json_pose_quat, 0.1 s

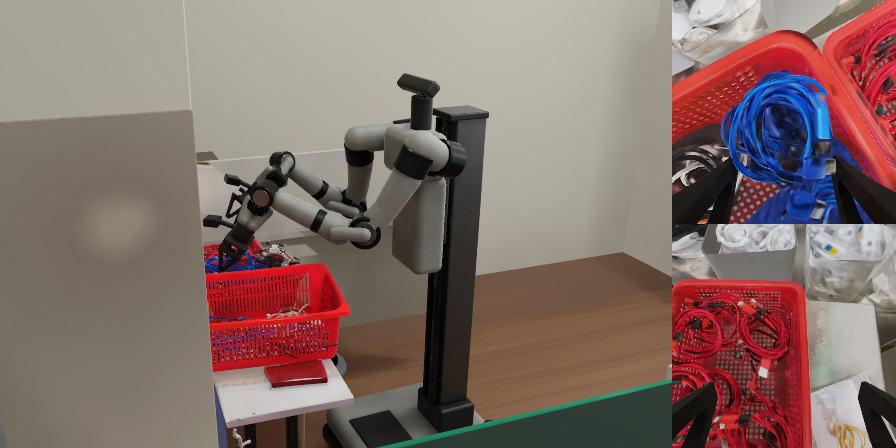R 506 -291 157, 72 -1 -70, -1 -100 1, 89. L 583 -83 108, 42 -27 -87, -53 -85 0, 60. Base. Camera 993 1715 886, -36 -87 -34, -92 38 0
{"right": {"position": [0.506, -0.291, 0.157], "rotation": [0.004, 0.921, -0.001, 0.389], "gripper": 0.089}, "left": {"position": [0.583, -0.083, 0.108], "rotation": [0.073, 0.929, -0.268, 0.246], "gripper": 0.060}, "base": [0.000, 0.000, 0.000]}

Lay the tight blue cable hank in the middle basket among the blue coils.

{"right": {"rotation": [0.004, 0.922, -0.001, 0.388]}, "left": {"position": [0.583, -0.083, 0.109], "gripper": 0.081}}
